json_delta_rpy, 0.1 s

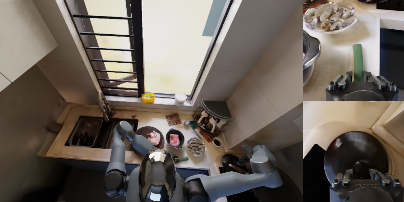R 269 -744 270, -2 3 -100, 64 -77 -4, 41. L 265 -227 223, 13 -69 -72, -98 -19 0, 28. Camera -56 25 1433, 64 4 -76, 8 -100 2

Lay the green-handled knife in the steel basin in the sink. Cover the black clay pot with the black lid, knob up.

{"right": {"position": {"x": 1.1, "y": -0.3, "z": 2.0}, "grip": 0.20}, "left": {"grip": 0.04}}
